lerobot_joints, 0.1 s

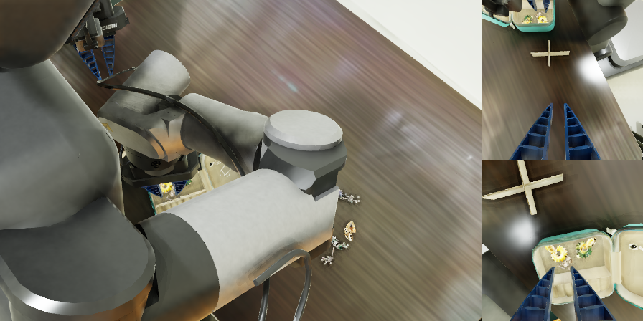R joints -73 -15 96 -97 121 -73 136, 191 41 31, 0 0 -100, 88 -48 0, 21. L joints -14 74 -31 -105 -81 -69 4, 224 268 104, -18 -47 -86, -94 34 0, 15. Camera 32 -357 955, 28 35 -89, 78 -62 0
{"right_j1.pos": -72.7, "right_j2.pos": -14.6, "right_j3.pos": 95.9, "right_j4.pos": -96.7, "right_j5.pos": 121.4, "right_j6.pos": -72.7, "right_j7.pos": 136.4, "right_grip.pos": 21, "left_j1.pos": -13.7, "left_j2.pos": 74.3, "left_j3.pos": -31.1, "left_j4.pos": -105.2, "left_j5.pos": -81.3, "left_j6.pos": -68.9, "left_j7.pos": 4.1, "left_grip.pos": 15}

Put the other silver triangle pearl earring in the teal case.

{"right_j1.pos": -75.3, "right_j2.pos": -18.9, "right_j3.pos": 94.1, "right_j4.pos": -104.3, "right_j5.pos": 120.5, "right_j6.pos": -74.6, "right_j7.pos": 136.9, "right_grip.pos": 20, "left_j1.pos": -13.7, "left_j2.pos": 74.3, "left_j3.pos": -31.1, "left_j4.pos": -105.2, "left_j5.pos": -81.3, "left_j6.pos": -68.9, "left_j7.pos": 4.1, "left_grip.pos": 16}
